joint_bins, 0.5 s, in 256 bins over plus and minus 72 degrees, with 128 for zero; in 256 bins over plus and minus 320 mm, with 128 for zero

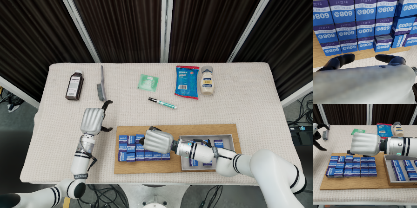R joints 64 -103 -9 -59 -103 62 -26, 385 19 74, 34 23 -91, -3 97 23, 38, tips -3 95 121, -14 130 140, -19 78 87, -34 80 74, -52 78 70. L joints -30 -105 -13 -66 72 71 21, 480 196 90, 41 -56 -72, 85 -4 52, 105, tips 9 67 142, 20 161 140, 24 79 86, 38 78 74, 53 77 64. Camera 198 -2 873, 40 0 -92, 1 -100 0

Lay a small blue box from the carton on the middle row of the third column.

125 162 108 111 115 133 140 108 128 128 128 128 128 128 128 128 128 128 128 128 128 128 128 128 128 128 128 128 128 128 255 128 128 128 128 128 128 128 128 128 128 128 128 128 128 128
